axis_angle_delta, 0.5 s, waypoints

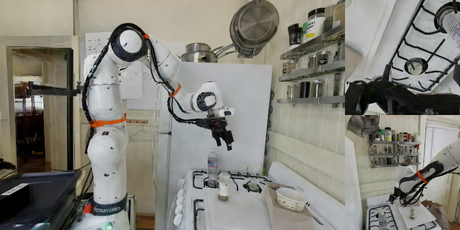R 535 157 229, 31 0 -95, -8 100 -3, 86. Camera 76 -618 456, 22 97 -8, 97 -22 5

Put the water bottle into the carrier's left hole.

position: -0.1 12.5 1.3; rotation: 0.02 0.90 0.43 11.3; gripper: 8.7
